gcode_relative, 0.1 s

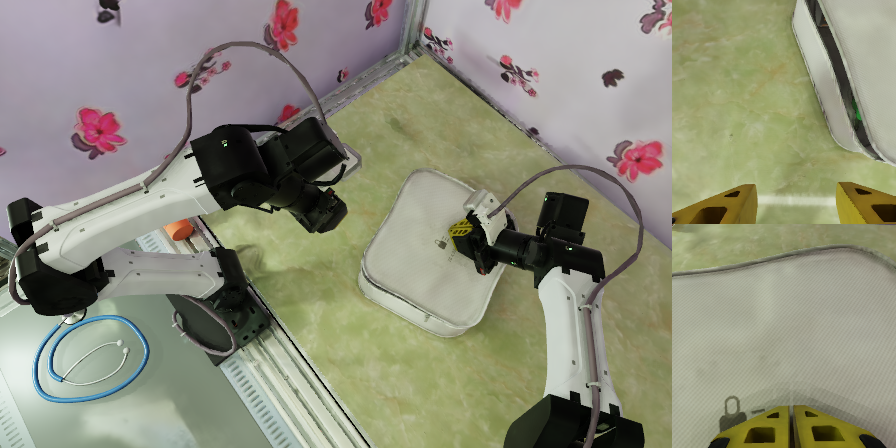R 391 110 116, -20 80 -57, 98 22 -3, 0. L 214 263 209, 46 -4 -89, 7 -99 8, 36. Camera 30 2 837, 25 32 -91, 78 -62 0

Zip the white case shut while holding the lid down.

T1 G91 G1 X-0.1 Y-1.0 Z-0.9 A-0.4 B0.2 C-0.3 S0.0
T2 G91 G1 X2.3 Y-29.7 Z-3.5 A1.2 B0.9 C0.4 S35.8
